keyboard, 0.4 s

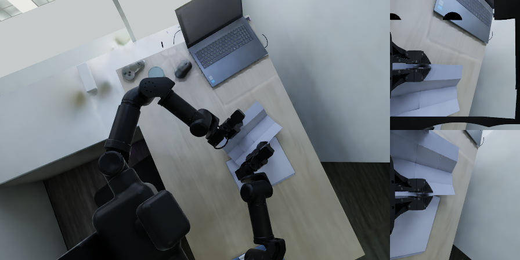R 351 1286 68, 50 71 49, 70 -1 -71, 8. L 215 1285 193, 41 82 39, 70 0 -72, 9. Camera 1375, 0 99 11, 100 0 0

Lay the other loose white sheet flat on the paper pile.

R> d10 s49 e5 x8 L> d21 r1 s39 e5 x9
